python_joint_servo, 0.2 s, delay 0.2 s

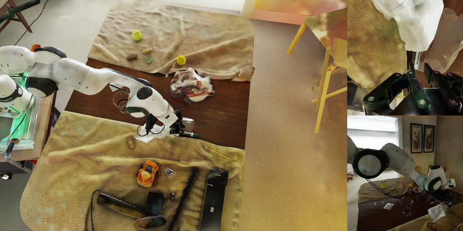R joints -15 71 1 -57 -4 157 4, 865 -213 60, 48 -12 -87, 24 97 0, 25. Camera 785 -743 1252, 3 46 -89, 100 -7 0
arm.servo_j([-0.255, 1.239, 0.014, -0.990, -0.071, 2.739, 0.073])
arm.gripper.move(0.025)

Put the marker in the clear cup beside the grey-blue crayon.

arm.servo_j([-0.259, 1.467, 0.021, -0.694, -0.067, 2.709, 0.053])
